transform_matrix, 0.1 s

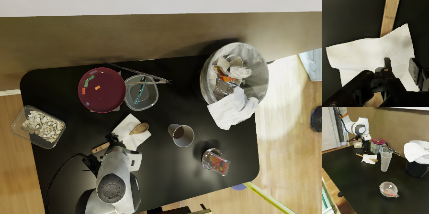R 579 158 82, 11 0 -99, 87 49 10, 31. Camera 761 100 821, -6 -20 -98, -7 -98 21
matrix: -0.484 0.869 0.108 0.579 0.874 0.486 0.004 0.158 -0.049 0.097 -0.994 0.082; gripper: 0.031

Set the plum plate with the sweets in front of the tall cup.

matrix: -0.766 0.639 0.065 0.586 0.638 0.769 -0.048 0.164 -0.081 0.005 -0.997 0.111
